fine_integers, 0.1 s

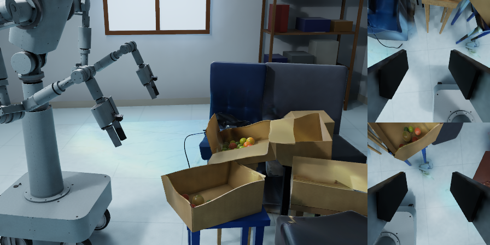R 543 -383 420, 40 0 -92, 1 -100 0, 62. L 541 300 421, 40 1 -92, 1 -100 0, 59. Base. Head 0 49. Camera 1012 -1780 1027, -14 93 -34, 99 14 0
54266,-38269,41962,30752,201,6348,6236,54061,30033,42072,-30712,-98,-6382,5923,0,0,0,1,8598

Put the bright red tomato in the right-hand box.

54259,-38288,41943,30750,205,6348,6227,54049,30053,42065,-30711,-99,-6379,5748,907,420,1,0,8593
